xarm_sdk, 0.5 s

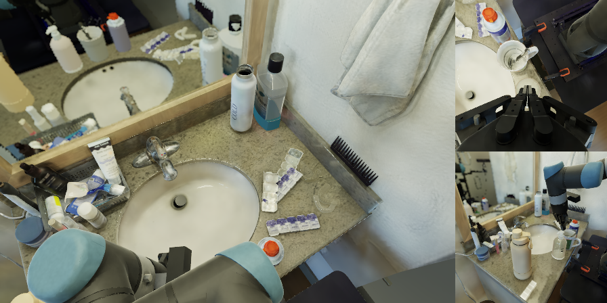R 287 49 203, -17 -26 -95, -85 53 0, 1. Camera 185 19 806, 45 -30 -84, -53 -85 2
arm.set_servo_cartesian([286.9, 48.7, 203.4, 179.9, -18.2, -122.2])
arm.set_gripper_position(12)

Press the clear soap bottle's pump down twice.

arm.set_servo_cartesian([343.8, 48.7, 291.4, 180.0, -18.1, -122.2])
arm.set_gripper_position(686)
